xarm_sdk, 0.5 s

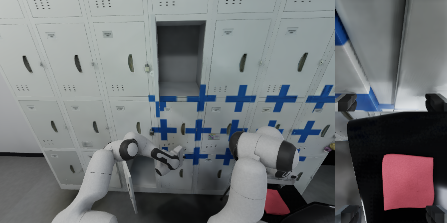R 363 -673 158, 0 3 -100, -3 -100 -3, 76. L 651 -129 144, 72 -70 -1, 1 1 100, 78. Camera -294 -50 1015, 89 5 -45, 5 -100 -1
right.set_servo_cartesian([362.6, -673.0, 158.3, -178.0, 0.0, -1.7])
right.set_gripper_position(830)
left.set_servo_cartesian([651.1, -128.9, 144.1, 90.3, 0.8, 45.8])
left.set_gripper_position(845)

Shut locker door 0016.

right.set_servo_cartesian([357.0, -707.3, 145.7, -179.7, 0.4, -0.3])
right.set_gripper_position(846)
left.set_servo_cartesian([659.8, -127.7, 138.1, 90.0, -0.1, 46.4])
left.set_gripper_position(849)
